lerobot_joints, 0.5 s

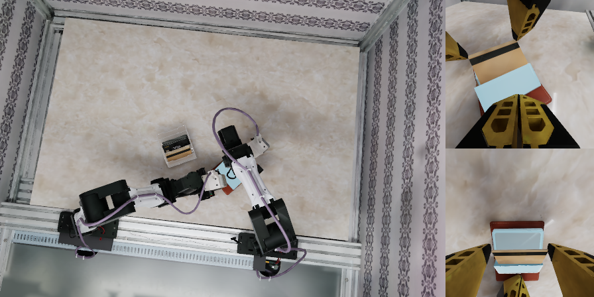R joints 27 96 59 -50 11 69, 271 -196 48, 13 -15 -98, -66 -75 3, 84. L joints -61 116 46 36 5 3, 199 -128 18, 29 -78 -56, -94 -35 -1, 0. Camera 55 -150 1451, 18 2 -98, 11 -99 0
{"right_j1.pos": 26.9, "right_j2.pos": 96.1, "right_j3.pos": 59.3, "right_j4.pos": -50.2, "right_j5.pos": 10.8, "right_j6.pos": 68.7, "right_grip.pos": 90, "left_j1.pos": -61.2, "left_j2.pos": 115.7, "left_j3.pos": 46.4, "left_j4.pos": 35.6, "left_j5.pos": 5.1, "left_j6.pos": 3.4, "left_grip.pos": 0}

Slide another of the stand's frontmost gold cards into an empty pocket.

{"right_j1.pos": 27.4, "right_j2.pos": 95.0, "right_j3.pos": 59.4, "right_j4.pos": -49.9, "right_j5.pos": 12.9, "right_j6.pos": 69.9, "right_grip.pos": 84, "left_j1.pos": -61.3, "left_j2.pos": 116.7, "left_j3.pos": 46.7, "left_j4.pos": 32.9, "left_j5.pos": 5.2, "left_j6.pos": 3.4, "left_grip.pos": 0}
